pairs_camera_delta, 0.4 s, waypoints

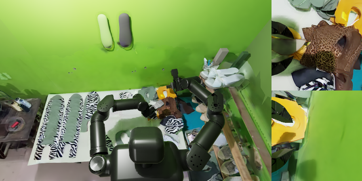R 324 -39 1327, -1 4 100, 98 -21 2, 68. L 155 211 1272, 29 30 91, 55 73 -42, 45. Camera 1233, -1 -54 -84

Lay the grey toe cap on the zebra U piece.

R: position x=+0 y=+0 z=+0 rotation rx=+0.1 ry=+0.0 rz=+0.0 grip=+1 | L: position x=+2 y=-12 z=-16 rotation rx=+0.3 ry=+0.1 rz=+0.0 grip=-14
